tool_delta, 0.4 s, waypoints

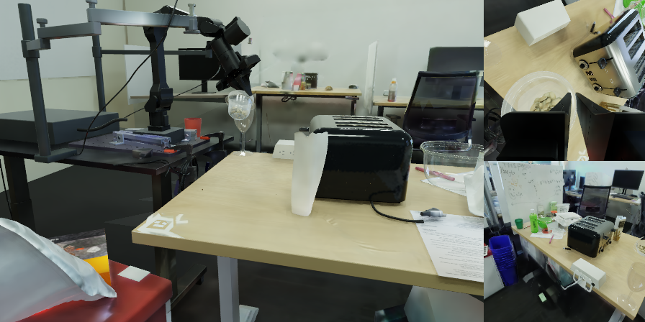R 20 92 1151, 50 84 -20, 54 -48 -69, 4. Camera 338, 0 27 96, 100 0 0

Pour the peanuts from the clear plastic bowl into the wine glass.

R577487455512512435496
